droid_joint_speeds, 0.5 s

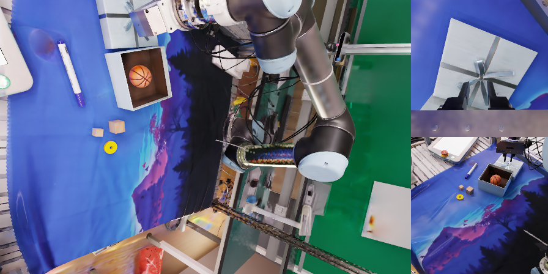R joints -31 -61 75 -104 -90 17, 639 -261 69, 0 -1 -100, -75 -66 0, 27. Camera 991 -52 579, -81 11 -58, -59 -17 79

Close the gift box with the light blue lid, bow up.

[0.00, 0.01, 0.04, -0.05, 0.00, 0.00, 0.77]
